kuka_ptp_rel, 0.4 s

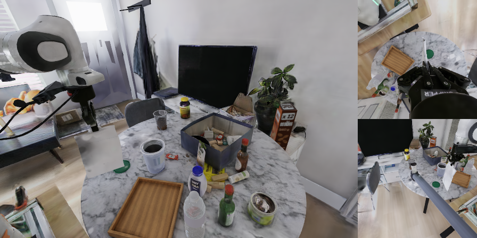R joints 18 -29 11 -158 6 130 49, 320 170 289, 0 0 -100, 44 90 0, 9. Camera 153 -401 572, 66 58 -48, 64 -77 -6

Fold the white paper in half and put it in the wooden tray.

PTP_REL {A1 -5.94, A2 -7.59, A3 -2.13, A4 -4.74, A5 -0.81, A6 -3.13, A7 2.80}
GRIP(0.2)
